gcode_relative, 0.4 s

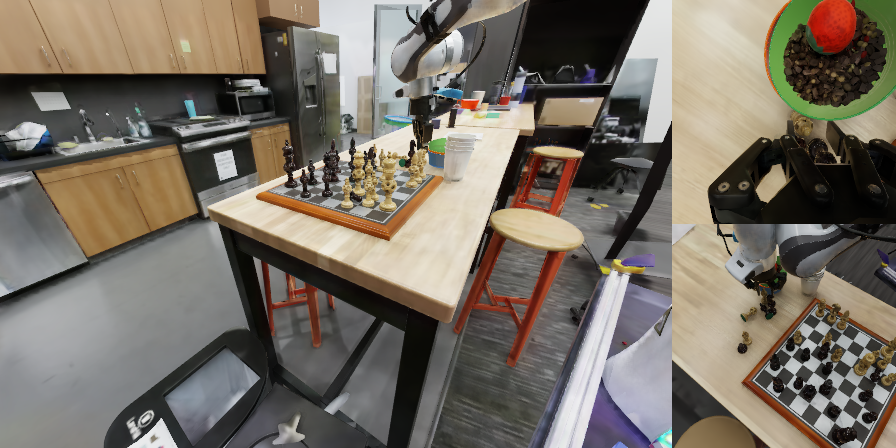R 610 -385 57, -10 -11 -99, -76 65 0, 42. Camera 152 424 271, 65 -58 -49, -67 -74 -3

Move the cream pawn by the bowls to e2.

G91 G1 X-0.2 Y0.2 Z0.0 A0.0 B0.0 C0.0 S42.7
